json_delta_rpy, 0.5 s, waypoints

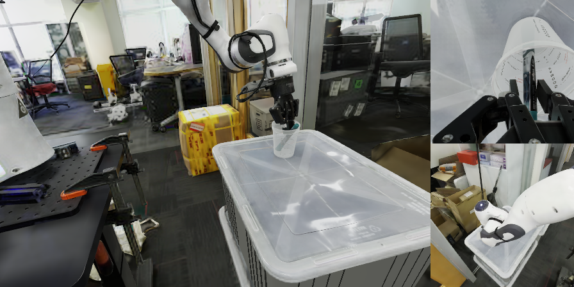R 711 94 100, 10 -23 -97, 88 47 -2, 29. Camera 328 -520 386, 19 89 -42, 96 -25 -9

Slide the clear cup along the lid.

{"arm": {"position": {"x": 4.8, "y": 6.0, "z": -8.7}, "rotation": {"roll": 2.3, "pitch": -0.2, "yaw": -0.6}}}
